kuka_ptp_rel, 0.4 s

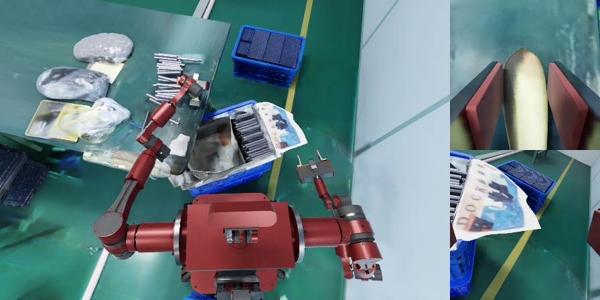R joints 73 -65 -81 -127 18 43 -8, 382 -413 -20, 93 2 -38, 14 -95 28, 92. L joints -153 -98 143 -39 -28 62 -28, 815 174 33, 53 -13 -84, -23 -97 1, 29. Camera 1 35 1124, 35 0 -94, -3 -100 -1

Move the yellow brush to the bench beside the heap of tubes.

L: PTP_REL {A1 0.28, A2 -0.07, A3 0.07, A4 -0.03, A5 0.22, A6 -0.16, A7 -0.18}
L: GRIP(0.0)
